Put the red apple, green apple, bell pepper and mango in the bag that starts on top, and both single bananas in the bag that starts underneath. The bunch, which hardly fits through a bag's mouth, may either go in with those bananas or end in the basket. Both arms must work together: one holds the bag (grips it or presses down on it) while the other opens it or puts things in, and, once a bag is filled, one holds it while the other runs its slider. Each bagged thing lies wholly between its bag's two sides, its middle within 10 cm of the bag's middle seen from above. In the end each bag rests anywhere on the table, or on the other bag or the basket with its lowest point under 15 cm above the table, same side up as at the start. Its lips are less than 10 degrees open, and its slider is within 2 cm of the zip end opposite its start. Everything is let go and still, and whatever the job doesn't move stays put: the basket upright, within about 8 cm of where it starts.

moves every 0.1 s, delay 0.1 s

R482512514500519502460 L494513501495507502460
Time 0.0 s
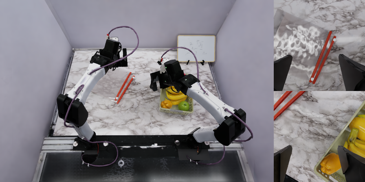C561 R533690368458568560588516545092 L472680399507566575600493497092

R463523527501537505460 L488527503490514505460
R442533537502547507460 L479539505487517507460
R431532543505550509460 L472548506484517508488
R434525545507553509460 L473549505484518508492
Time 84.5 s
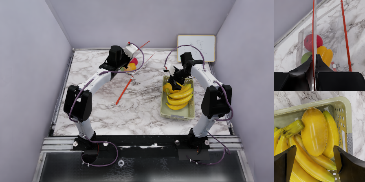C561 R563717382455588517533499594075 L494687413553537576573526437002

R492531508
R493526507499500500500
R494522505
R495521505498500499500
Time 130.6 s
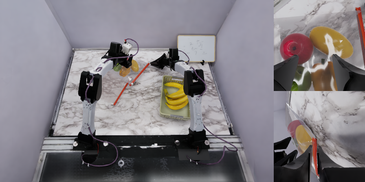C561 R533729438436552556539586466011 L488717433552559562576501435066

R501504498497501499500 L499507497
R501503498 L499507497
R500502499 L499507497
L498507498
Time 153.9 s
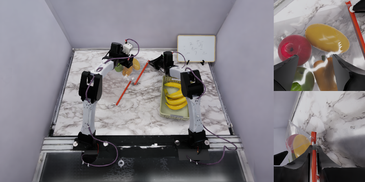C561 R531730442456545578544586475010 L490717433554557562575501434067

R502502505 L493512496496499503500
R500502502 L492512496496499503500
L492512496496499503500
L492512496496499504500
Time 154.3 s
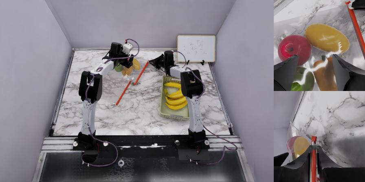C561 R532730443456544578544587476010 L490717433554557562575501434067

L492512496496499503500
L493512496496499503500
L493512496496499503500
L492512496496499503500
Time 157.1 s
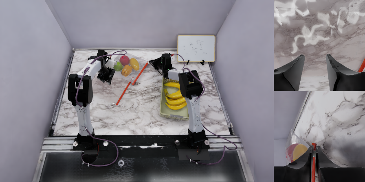C561 R533730444469540586544587476007 L451735392516597518589493455042

R498501499 L500486538528499496500
R498500499 L500484542527500496500
L500489542524500496500
L500495542522500497500
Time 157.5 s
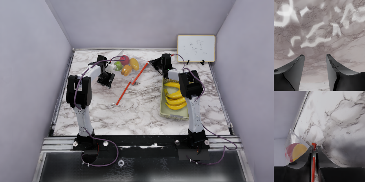C561 R532730444468540586543587475007 L450737391517596524589496455042

L500501540519500497500
L500508537517500497500
L500507537517500497500
L500507538517500497500
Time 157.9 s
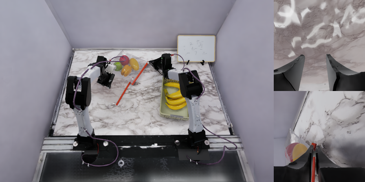C561 R532730443468540586543587475007 L450737391517595526589496455041

L500505539517500497500
L500505539516500497500
L500507538515500498500
L500507538515500498500
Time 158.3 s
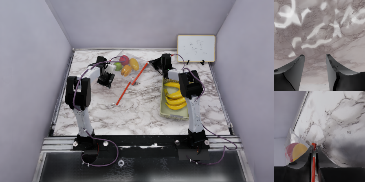C561 R532730443468540586543587475007 L450737391517595527589497455041

L500507538515500498500
L500507538515500497500
L500507538515500497500
L500507538515500498500
L500507538515500498500
L500507538515500497500
L500507538515500497500
L500507538515500497500
R500500500 L500500500500500500500
hold
L500496503
L500496505
L501496505
L501496505
L501496505
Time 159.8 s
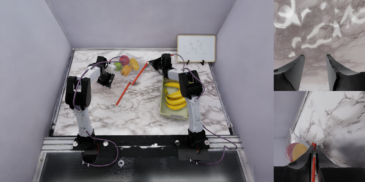C561 R532730443468540586543587476007 L450737391517595527589497454041

L501496505
L501496505
R501500500500500500518 L501497505
R501500500500500500518 L501499506
R499500498500500500514 L501501506
R497498498 L501503506
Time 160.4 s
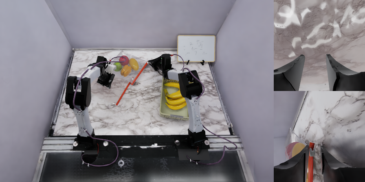C561 R531731442467541585544587475024 L450737391517595527589497454041

R498498498 L501504506
R496499496 L501506505
R495499495 L501506505
R496499496 L501506505
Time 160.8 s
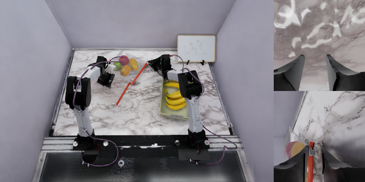C561 R530732442467540585543587476024 L450737391517595527589497454041

R497497498 L501506505
R500495500 L501506505
R502495501 L501506505
R502495501 L501506505
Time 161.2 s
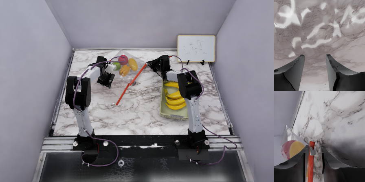C561 R529732441467541585543587476024 L450737391517595527589497454041

R502495501 L501506505
R502495501 L501506505
R501496501 L501506505
R502497501 L501506505
R503499501 L501506505
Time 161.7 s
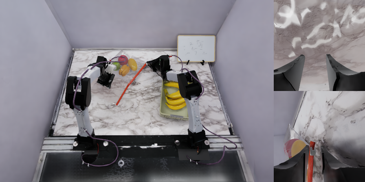C561 R528731441466540585543587476024 L450737391517595527589497454041

R503500501 L501506505
R503500501 L501506505
R503500501 L501506505
R503500501 L501506505
R503500501 L501506505
R503500501 L501506505
R502500501 L501506505
R502500501 L501506505
R502500501 L501506505
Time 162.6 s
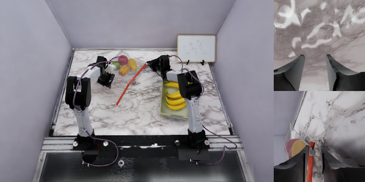C561 R529731441467540585543587476024 L450737391517595527589497454041

L501506505
L501506505
R502496500500500500506 L501506505
R502493498500500500506 L501506505
R499493495500500500505 L501506505
R496492493 L501506505
R494492493 L501506505
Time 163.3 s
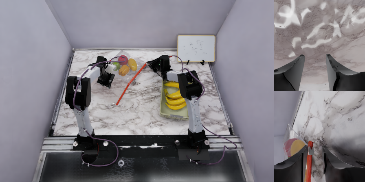C561 R530731439468542585544586474029 L450737391517595527589497454041

R493493493 L501506505
R491493495 L501506505
R488494498503499501500 L501506505
R486496502503498502500 L501506505
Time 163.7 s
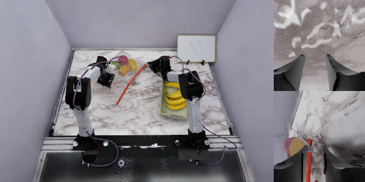C561 R530731437469543585545585473030 L450737391517595527589497454041

R487496502503498502500 L501506505
R487496502503498502500 L501506505
R487495502503498502500 L501506505
R488495502503498502500 L501506505
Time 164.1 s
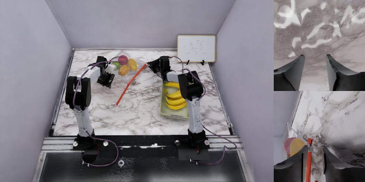C561 R530731437470543585545585473030 L450737391517595527589497454041

R488495502503498503500 L501506505
R488495502503497503500 L501506505
R488496502502498503500 L501506505
R491496503502498502500 L501506505
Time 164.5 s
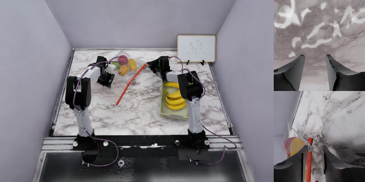C561 R527730437468542585545586474030 L450737391517595527589497454041

R497498504 L501506505
R502500505 L501506505
R504505503 L501506505
R504507501 L501506505
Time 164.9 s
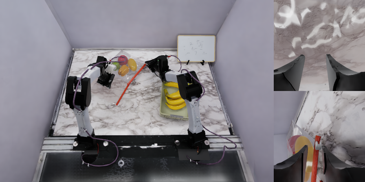C561 R525728438467539586544587477030 L450737391517595527589497454041

R503508500 L501506505
R503506500 L501506505
R503503500 L501506505
R503501500 L501506505
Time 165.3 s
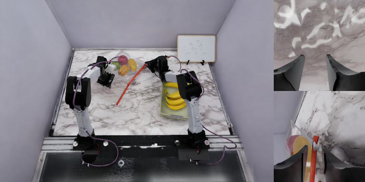C561 R525730438467540585544587476030 L450737391517595527589497454041

R503501500 L501506505
R503501500 L501506505
R503501500 L501506505
R503501500 L501506505
R502501500 L501506505
L501506505
L501506505
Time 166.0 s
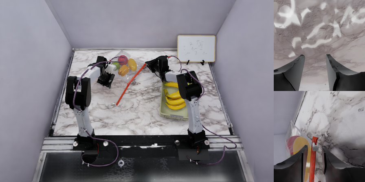C561 R526730438467540586544587476030 L450737391517595527589497454041

L501506505
R499501497 L501506505
R498501495 L501506505
R498501495 L501506505
R498501495 L501506505
R498501495499500500479 L501506505
R498501495500500500479 L501506505
R498501496500500500484 L501506505
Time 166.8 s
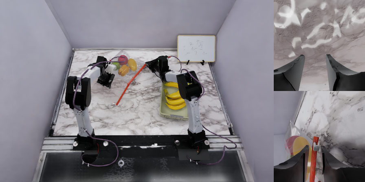C561 R526729438467539586543587477013 L450737391517595527589497454041

R499503495499500499495 L501506505
R500500497 L501506505
R500500498 L501506505
R500500498 L501506505
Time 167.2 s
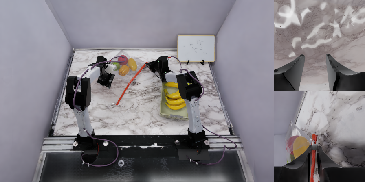C561 R526730437467539586542588476011 L450737391517595527589497454041

R500500498 L501506505
L501506505
L501506505
L501506505
L501506505
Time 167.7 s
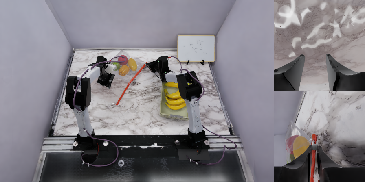C561 R526730437467540586543587476011 L450737391517595527589497454041

L501506505
L501506505
L501506505
L501506505
L501506505
L501506505
L501506505
L501506505
R505500503 L501506505
R510499506 L501506505
R521498511502502499500 L501506505
R531496515503503499500 L501506505
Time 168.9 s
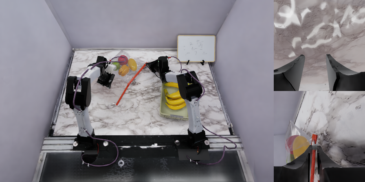C561 R526730437468540586543587476011 L450737391517595527589497454041

R541495519504505498500 L501506505
R551493524505508498500 L501506505
R556493526506510498500 L501506505
R557492526506511498500 L501506505
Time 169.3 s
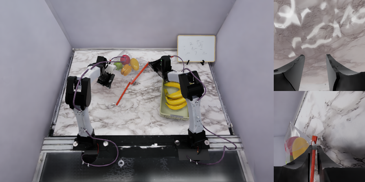C561 R534730440470539587545586476011 L450737391517595527589497454041

R545493521506510499500 L501506505
R541493520506510499500 L501506505
R538493519506509500500 L501506505
R539494519506510500500 L501506505
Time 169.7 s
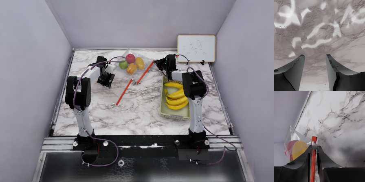C561 R543729443475538589546585476011 L450737391517595527589497454041

R537494518506509501500 L501506505
R536495518506510501500 L501506505
R533495517506509501500 L501506505
R529496516505508501500 L501506505
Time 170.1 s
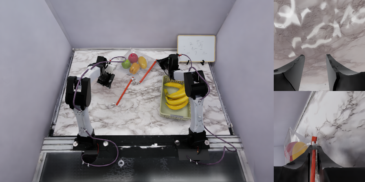C561 R548729444479538590546585475011 L450737391517595527589497454041

R529496516505508502500 L501506505
R529497516505508502500 L501506505
R529497516505508502500 L501506505
R529497516505508502500 L501506505
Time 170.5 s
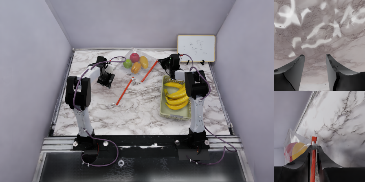C561 R552729445481537591546585475011 L450737391517595527589497454041

R525497515505508502500 L501506505
R522497514505507502500 L501506505
R519497514505506502500 L501506505
R519497513505506503500 L501506505
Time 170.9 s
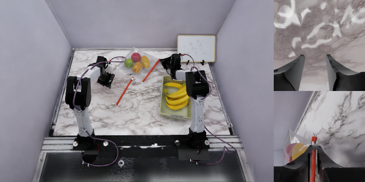C561 R553729446482537591547585475011 L450737391517595527589497454041

R518497513505506503500 L501506505
R518497513505506503500 L501506505
R517497513505506503500 L501506505
R511497510504504502500 L501506505
